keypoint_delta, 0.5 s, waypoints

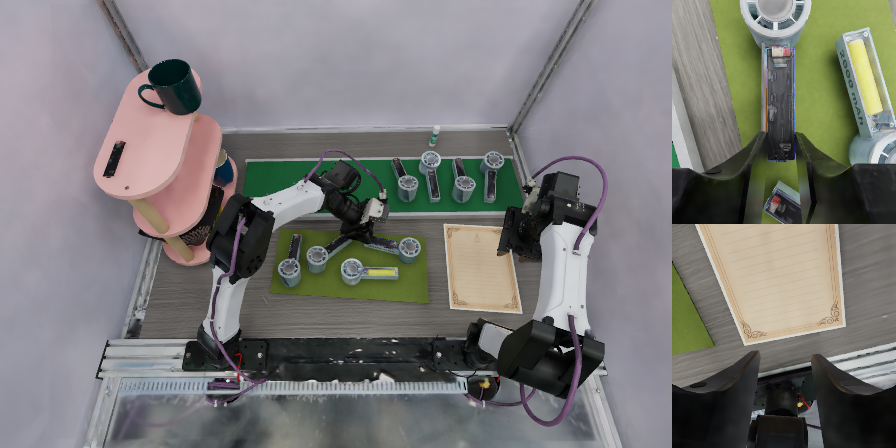R 393 781 363, 10 94 32, 96 0 -30, 43. L 76 893 468, 74 62 -24, -29 -3 -96, 22. Camera 966, -2 87 49, 100 2 0

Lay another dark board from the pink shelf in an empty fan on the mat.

R500499500495500500504501498 L510504502502504516494502490
